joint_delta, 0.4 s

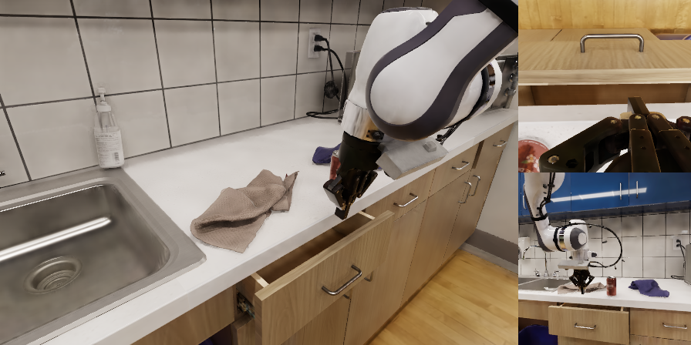R joints -6 12 3 -134 0 155 -3, 563 -21 233, 16 1 -99, 4 100 1, 0. Camera 282 413 542, 71 -58 -41, -64 -77 -1

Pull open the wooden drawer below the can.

R495576496538489546484500
